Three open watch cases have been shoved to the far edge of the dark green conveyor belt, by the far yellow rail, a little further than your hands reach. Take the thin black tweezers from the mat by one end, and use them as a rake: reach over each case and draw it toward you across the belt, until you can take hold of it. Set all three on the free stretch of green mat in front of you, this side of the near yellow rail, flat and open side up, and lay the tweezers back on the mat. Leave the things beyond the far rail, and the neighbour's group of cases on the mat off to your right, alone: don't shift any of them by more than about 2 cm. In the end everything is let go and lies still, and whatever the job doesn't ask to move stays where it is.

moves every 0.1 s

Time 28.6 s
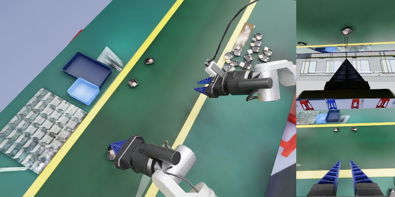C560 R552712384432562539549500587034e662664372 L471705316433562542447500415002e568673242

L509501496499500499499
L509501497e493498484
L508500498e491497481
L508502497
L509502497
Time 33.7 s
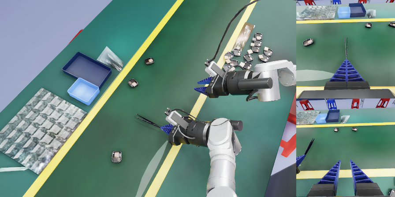C560 R552712384432562539549500587034e662664372 L516728344430559540549499587002e553659258

L502511500
L501507500499501501499
L501506500
L501507501
L501508500
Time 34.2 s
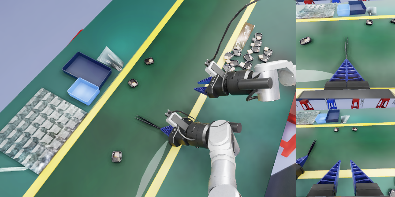C560 R552712384432562539549500587034e662664372 L516732344430559540549500587002e554660259

L501508500
L501507500
L501505500500500499525
L501503499500500499525
L501501499500500500517
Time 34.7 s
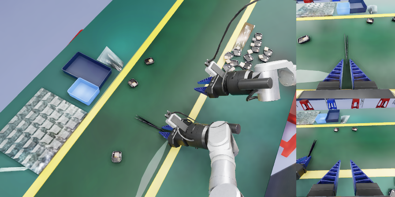C560 R552712384432562539549500587034e662664372 L516734344430559540549500587024e555660260

hold
hold
L502501500
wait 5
L501488500
L501475500
L487468496501497499540
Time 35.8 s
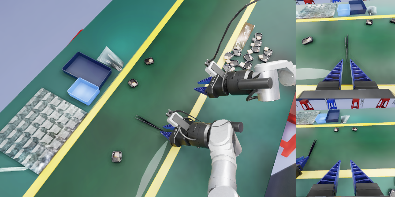C560 R552712384432562539549500587034e662664372 L516729343430560539549500587032e553659258

L478470490501494498540
L475473487500494499531
R496501494500500500496 L474481486500493498511
R492502488 L469488483500492498500
R489502484 L466490480500491498500
